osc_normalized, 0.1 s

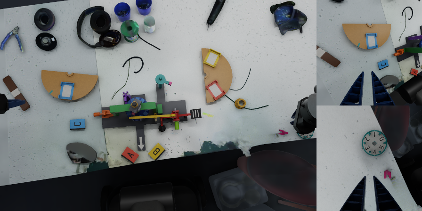R 270 -559 51, -8 -17 -98, -92 39 0, 15. L 414 364 177, 20 -36 -91, -28 -91 30, 15. Camera 241 -57 859, 17 -2 -99, -11 -99 0

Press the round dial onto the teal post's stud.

[-0.047, -0.070, 0.010, -0.027, -0.002, -0.005, 0.72, 0.000, 0.000, 0.000, 0.000, 0.000, 0.000, 0.71]
